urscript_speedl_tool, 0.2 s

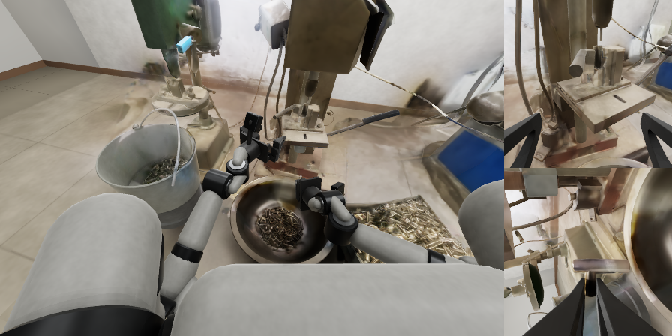R 164 506 419, -18 44 88, 8 90 -43, 10. L 63 359 499, 64 -1 77, 77 -1 -64, 89. Base. Camera 876, 1 72 70, 100 -1 0

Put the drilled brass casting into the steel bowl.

speedl(in_tool([-0.012, 0.261, 0.103, -0.51, 0.02, 0.00]), a=5) # right
rq_move(255) # right
speedl(in_tool([0.000, 0.000, 0.000, 0.00, 0.00, 0.00]), a=5) # left
rq_move(2) # left
set_base([0.000, 0.000, 0.00])
